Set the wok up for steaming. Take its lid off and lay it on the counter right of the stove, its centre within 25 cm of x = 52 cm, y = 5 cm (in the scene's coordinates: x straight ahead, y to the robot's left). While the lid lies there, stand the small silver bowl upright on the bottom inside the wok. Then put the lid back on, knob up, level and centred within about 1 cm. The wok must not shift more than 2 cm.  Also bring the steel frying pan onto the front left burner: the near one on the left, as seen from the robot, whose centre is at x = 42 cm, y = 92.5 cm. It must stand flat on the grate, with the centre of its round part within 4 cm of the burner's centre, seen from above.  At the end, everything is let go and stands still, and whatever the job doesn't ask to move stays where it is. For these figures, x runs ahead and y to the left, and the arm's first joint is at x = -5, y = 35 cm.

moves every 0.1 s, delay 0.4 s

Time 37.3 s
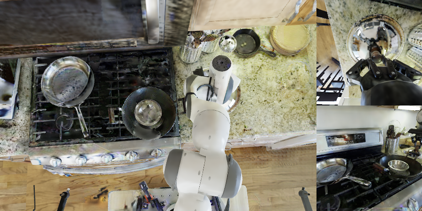C576 R572820354515599505480498598041e531703250

R449479472497473497490
R439485468498470498490
R433487466499468498490
R432488466500467498490
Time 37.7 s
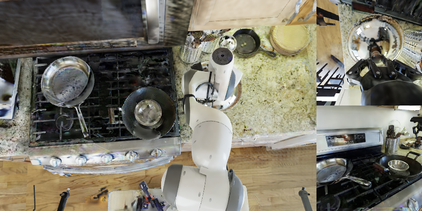C576 R565804353515599507469497595041e529696240

R432488467501467497490
R434488467502467497490
R434488468502466498490
R435488469502466498490
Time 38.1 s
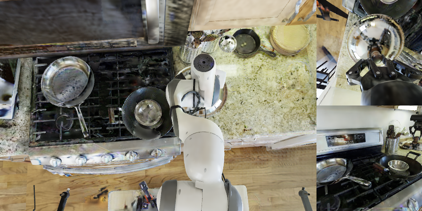C576 R544803346512599509441500581041e527692231

R435489470502467498490
R435489472502467499490
R434489473502467499490
R443493476501470500490
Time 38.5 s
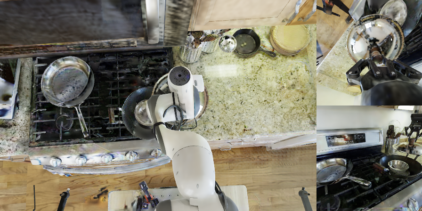C576 R519803337508599513414500552041e524689221

R451497479501472500490
R465508485501480501490
R474518489502487501490
R486524494501494500490
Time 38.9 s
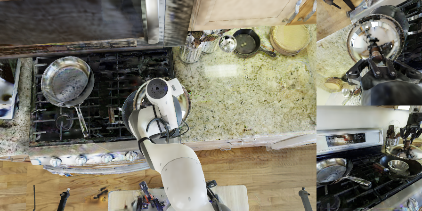C576 R501803330505599515403501524041e523689216

R492528497
R496523501
R498517504
R499507505
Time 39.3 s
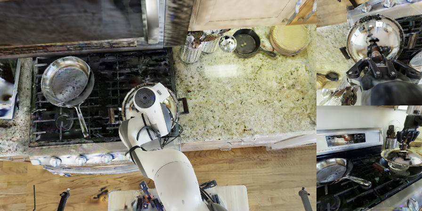C576 R491809325501599516400500507041e522689215

R500499505
R500494505
R500492504
R500492504
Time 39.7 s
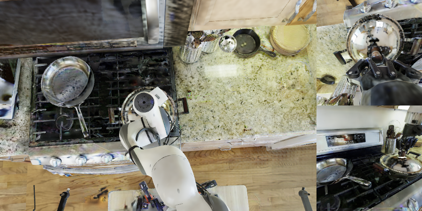C576 R490817324501599515400500506041e520689219

R500492504
R500492504
R500493503
R501495501
R501497500
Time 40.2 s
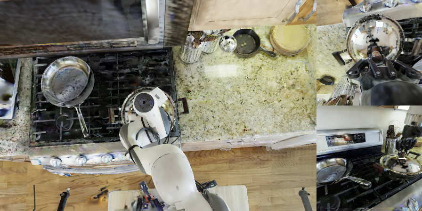C576 R490817325501599516400500506041e520690220

R501499498
R501500498
R501500498
R501501498
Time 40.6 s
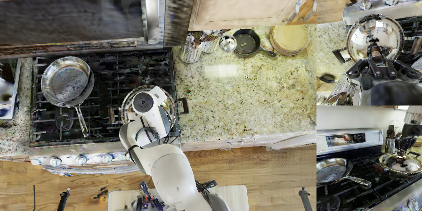C576 R490815326501598517400500505041e520689220

R501500498
hold
hold
hold
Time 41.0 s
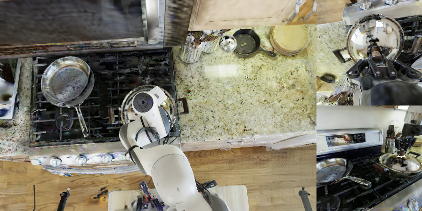C576 R490815326502599517400500506041e520689220

hold
hold
R500503501
R500506501
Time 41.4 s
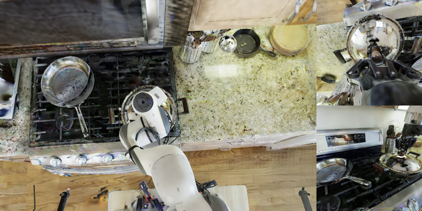C576 R490815325502599517400501506041e520689220

R500508501
R500510502
R500512502
R500513502
R500513502
R500512503
R499510504
R499508504
R499507505
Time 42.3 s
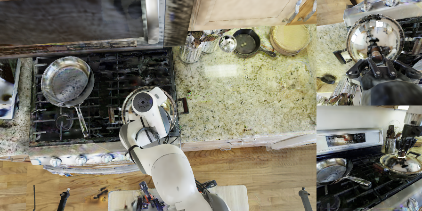C576 R491817325502599516400501506041e520690220

R499507505
R499507505
R499506503
R500505502
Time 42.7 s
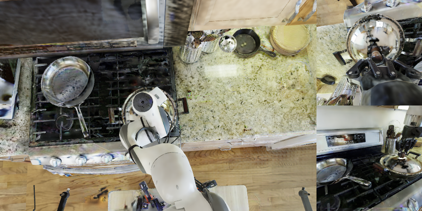C576 R491818325502599515400502506041e520690221

R500502501
hold
hold
hold
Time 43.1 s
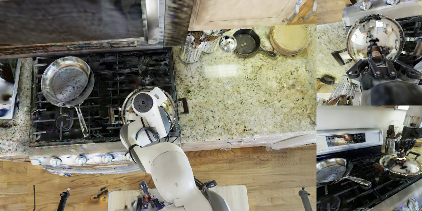C576 R490819326502599516400501506041e519690222

R501500500500500501523
R501500500500500501523
R501500499500500500523
R501500498500500500516
R501490497500500500508
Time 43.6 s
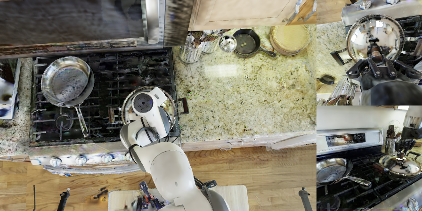C576 R490819326502599517400501506041e519690222

R501480496
R497468495
R495459492
R483462491497497500500
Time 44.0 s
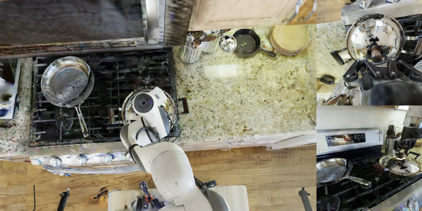C576 R490819326501598518400500506065e520690221

R471470491496495500500
R451484492495491500500
R436496493494489499500
R424504495493487499500
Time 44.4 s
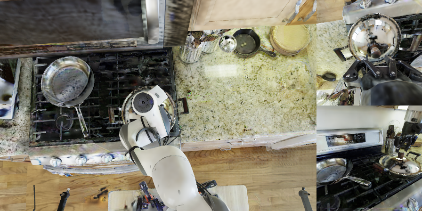C576 R489809326501598519400500506065e520689217

R417509497492487499500
R414512500492487499500
R413513502492488499500
R413513502492488499495
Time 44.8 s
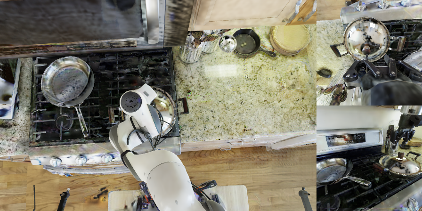C576 R472806324500598518400501494065e518689218

R413512503492488499495
R413512503492488498495
R413512503492487498500
R418512504493488498500
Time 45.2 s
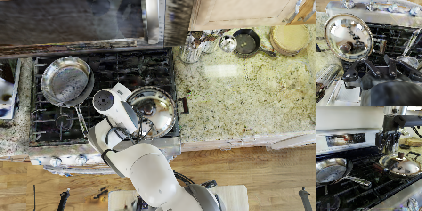C576 R450808323499599514402501482063e511692225

R424512505493488497500
R439511505494490497500
R451509505495491497500
R466507505496493497500
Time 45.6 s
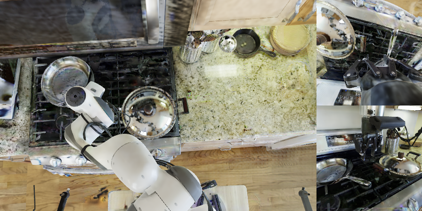C576 R425810322497600509405500470058e502698235

R476505504497494497500
R485503502497495498500
R491502500497496498500
R495502498498497498500
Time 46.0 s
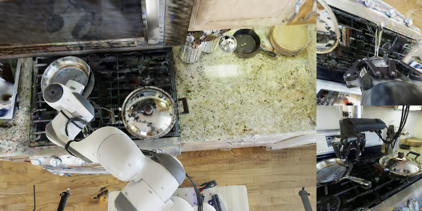C576 R409812323497600505407499463058e495705243

R497502497498497498500
R497502496498497498500
R497502496498497498500
R497502497498498498500
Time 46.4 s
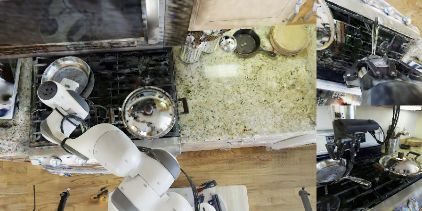C576 R406812325497600505408499461058e492708245

R498502498
hold
hold
hold
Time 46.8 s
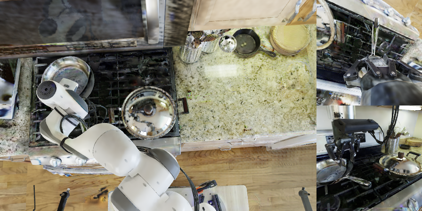C576 R406813324498600504409500460058e492708245

hold
hold
hold
R502508501
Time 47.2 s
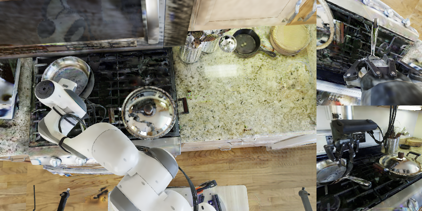C576 R405813323499600503409500459058e491709246

R503517501500499500500
R504532502
R505544503501498500500
R504546504
R503542504501498502500
R502532503
R501524503
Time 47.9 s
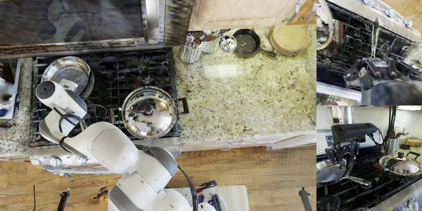C576 R406821324500600502409501458058e490712248

R501517503502500502491
R501513503502500502491
R501510502502500502491
R501509502
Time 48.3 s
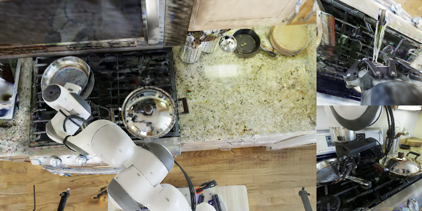C576 R407831324500600501410501456058e488715251

R501507502
R502506502
R502504502
R502503502
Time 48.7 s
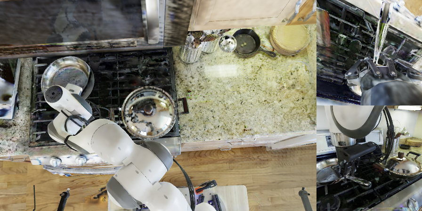C576 R407834324500600501410501456046e488716252

R501502501
R501502501
R502501500502500501460
R502500500501500500460
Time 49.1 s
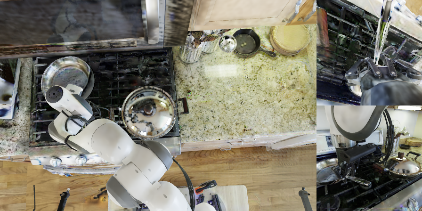C576 R407835324500600501410501456046e487717253

R502498499501500500460
R501496499500500500467
R501496499500500500471
R501496499500500500471
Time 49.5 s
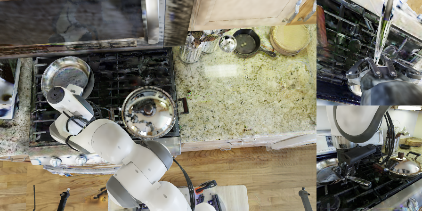C576 R407836325499600503410500456031e487717253

R501496499500500500471
R501496499
R501496499
R500496499
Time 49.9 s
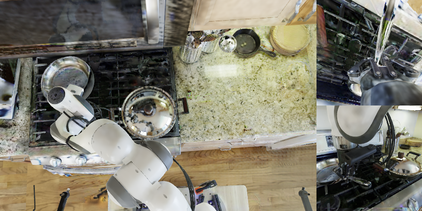C576 R407836325499600503410500456029e488717253

R500496499
R499496500
R499497501
R499497501
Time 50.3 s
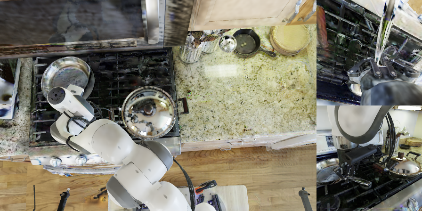C576 R407836325499600503410500456029e488716252

R499498501
hold
hold
hold
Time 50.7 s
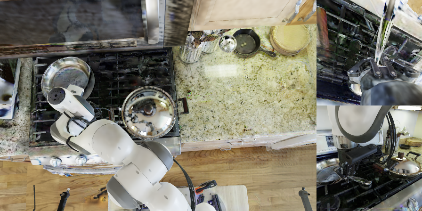C576 R407835325499600503410500456029e488716252

hold
R499495500
R499489500
R498484498
R497481496499501500490
R490485486498506500490
R483490477498510499490
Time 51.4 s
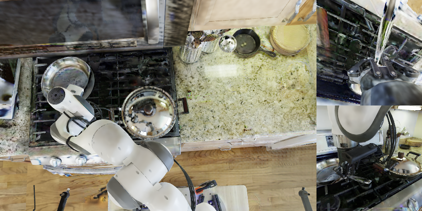C576 R407834325499600503410500456029e488715251

R477495466497514499490
R474499459497515499490
R480501466497513499490
R483502464497513498490
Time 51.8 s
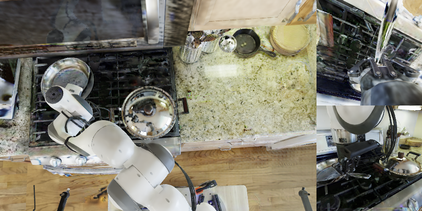C576 R406830322499600502409500459029e488714249

R485502462497514498490
R489502468497512498490
R488502464497512498490
R487502461496513499490
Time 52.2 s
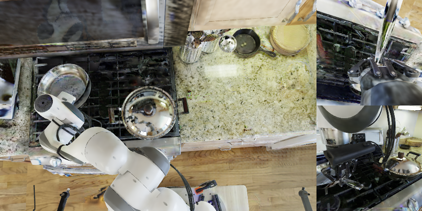C576 R398829312499600500405499469029e485713246

R490503466497511499490
R489503463496512499490
R487502460496512499490
R489502465496511499490
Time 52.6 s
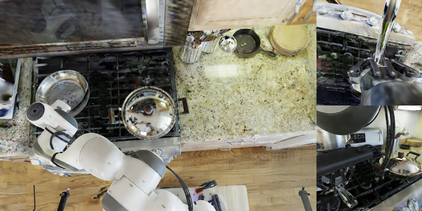C576 R393829302500600498402500479029e483712243

R487502462496511498490
R484502459496512498490
R487502465496511499490
R485502465496511499490
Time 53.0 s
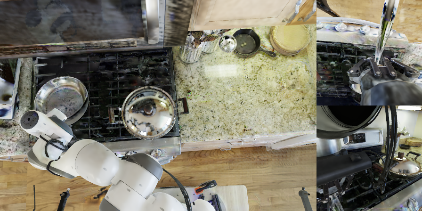C576 R388829292500600496401499488029e481712241

R486503468496510499490
R487503470497510499490
R488506473497509499490
R490508477497509499490
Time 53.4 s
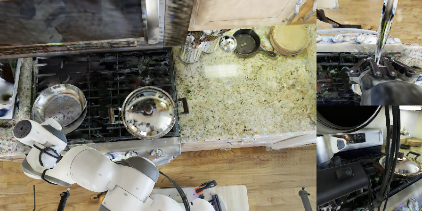C576 R383829282500600493400499496029e480712238

R492510481497508499490
R494510487497506499490
R495512490497505500490
R496514492497505500490
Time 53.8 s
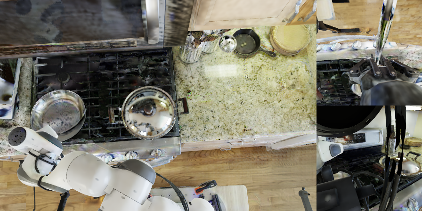C576 R379829275499600492400500502029e478712236

R495516491498504500490
R494517491498504500490
R494517492498504500490
R493516493498504500490
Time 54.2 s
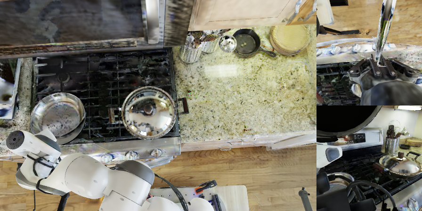C576 R379829273500600491400500504029e477712236

R493515494499504501490
R493513495499504501490
R494512495499503501490
R495512496499503500490
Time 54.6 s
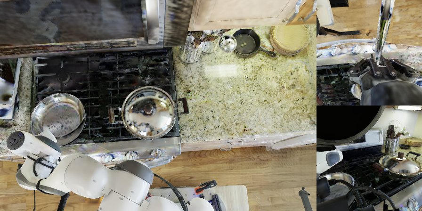C576 R379832272500600490400501504029e477713236

R495512496499503500490
R495512496499503500490
R496511496
R497508497
